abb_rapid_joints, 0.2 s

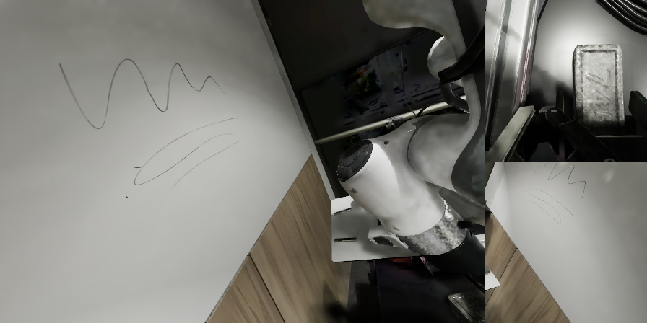R joints 60 14 -8 -158 24 148 5, 150 224 23, -37 -17 -91, -41 91 -1, 68. Camera 225 594 462, 60 -78 -18, -76 -49 -43
MoveAbsJ [60.4,13.9,-8.1,-158.1,24.0,148.4,5.1], vmax, fine, tool0;
g_MoveTo 68.0;

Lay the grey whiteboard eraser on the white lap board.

MoveAbsJ [59.5,17.5,-7.1,-156.0,25.8,149.5,2.7], vmax, fine, tool0;
g_MoveTo 28.3;
